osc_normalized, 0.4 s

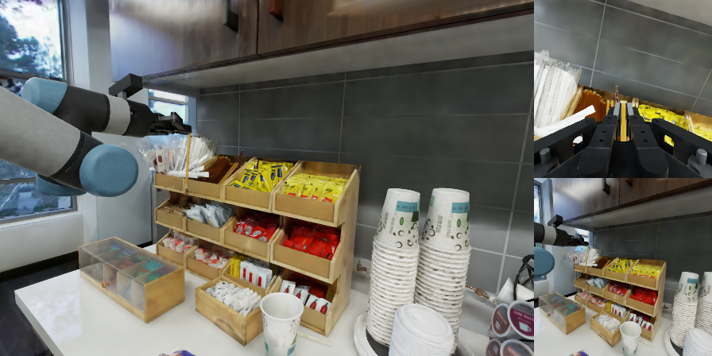R 638 171 460, 99 5 -11, 7 -96 25, 6. Camera 232 -410 442, 79 60 -15, 61 -79 4

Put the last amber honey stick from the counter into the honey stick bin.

[0.431, 0.091, 0.096, 0.007, -0.104, 0.003, 1.00]
